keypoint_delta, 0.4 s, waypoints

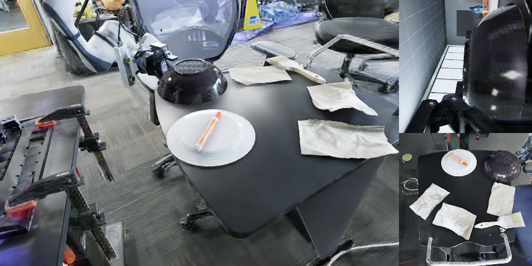R -90 328 701, 69 -5 -72, 2 100 -5, 77. Camera 350, -4 63 78, 100 7 0

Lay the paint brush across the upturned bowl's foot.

R468495532499506498500497501
